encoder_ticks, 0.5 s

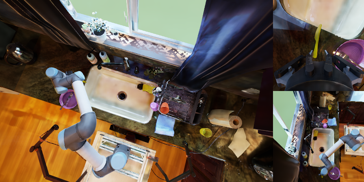R joints -136 -41 57 -106 -91 112, 484 650 64, 2 0 -100, -92 -38 -2, 42. Camera 396 -20 1271, 15 5 -99, 30 -95 0
502,1577,2695,838,1013,3319,42

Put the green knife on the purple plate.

490,1604,2650,867,1021,3412,42
